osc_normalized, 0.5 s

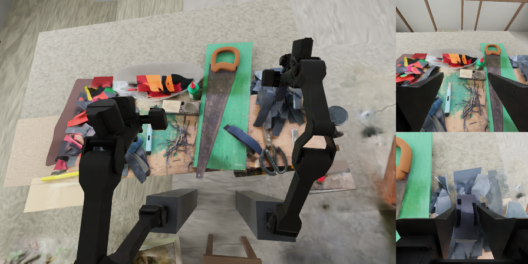R 555 -270 90, 40 -4 -91, -9 -100 1, 36. L 355 234 284, 78 1 -63, 3 -100 2, 85. Camera 144 0 778, 26 11 -96, 4 -99 -10

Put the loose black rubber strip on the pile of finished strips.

[0.000, -0.002, -0.006, 0.000, 0.004, 0.000, -0.15, 0.000, 0.000, 0.000, 0.000, 0.000, 0.000, -0.99]
